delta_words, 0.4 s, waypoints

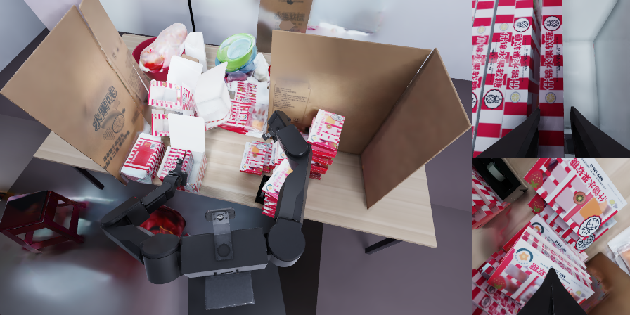R 187 1154 778, -10 99 -8, -56 1 83, 0. L -331 1261 628, 8 80 60, 98 4 -19, 30. Camera 1390, -2 86 51, 100 2 0

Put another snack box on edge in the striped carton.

R left 2 down 1 tipaway 0 open 1 L down 1 near 1 tipnear 1 close 1
